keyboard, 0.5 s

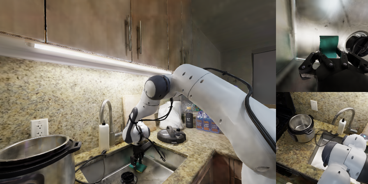R -15 533 821, 0 100 0, -59 0 -80, 59. Camera 541, 0 -1 100, 100 3 0

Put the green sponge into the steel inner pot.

> d2 r35 s2 x40
